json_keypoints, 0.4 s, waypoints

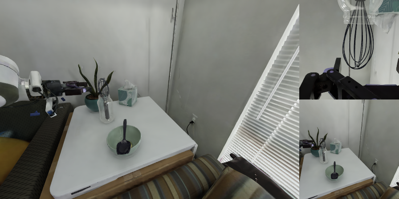R 693 235 231, 93 -34 -11, 34 94 -2, 88. Camera 403 -303 439, 77 46 -45, 53 -84 5
{"arm": {"points": [581.2, 276.4, 244.9, 674.8, 184.7, 232.4, 711.7, 286.2, 230.6]}}

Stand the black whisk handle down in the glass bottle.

{"arm": {"points": [562.4, 272.6, 281.2, 654.8, 179.8, 268.7, 692.9, 280.3, 267.1]}}
